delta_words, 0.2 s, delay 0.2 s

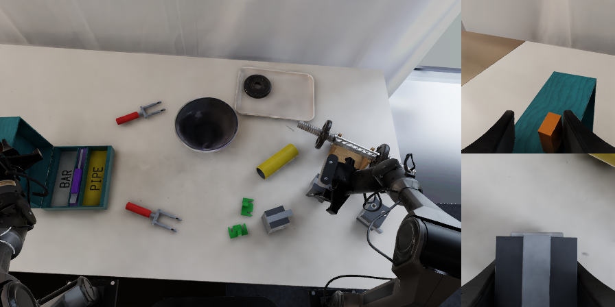R 296 819 282, -37 91 18, 45 0 90, 48. L -498 652 304, -53 29 79, 84 13 52, 37. Camera 867, 4 91 42, 100 -5 0

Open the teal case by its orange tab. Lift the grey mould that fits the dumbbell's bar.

R down 1 near 2 tipaway 0 close 43 L left 33 down 2 near 3 tipaway 5 ccw 8 tipright 8 close 1
